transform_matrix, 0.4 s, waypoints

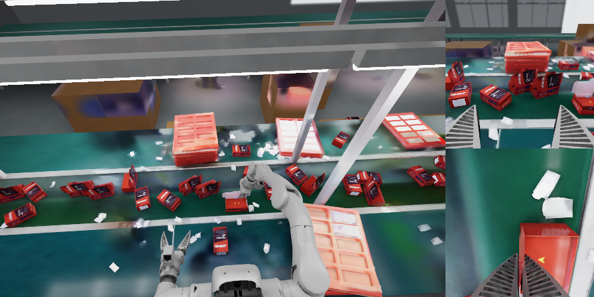R 637 -104 48, 8 25 -97, -100 1 -8, 3. L 343 256 231, 93 -1 -36, -1 -100 0, 119. Camera -107 34 1324, 68 -3 -73, -6 -100 -2
right matrix: 0.009 -0.997 0.075 0.637 -0.969 0.010 0.249 -0.104 -0.249 -0.075 -0.966 0.048; gripper: 0.003
left matrix: 0.358 -0.013 0.934 0.343 -0.008 -1.000 -0.010 0.256 0.934 -0.004 -0.358 0.231; gripper: 0.119

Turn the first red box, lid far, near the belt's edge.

right matrix: 0.009 -0.997 0.071 0.635 -0.970 0.009 0.244 -0.106 -0.244 -0.071 -0.967 0.047; gripper: 0.000
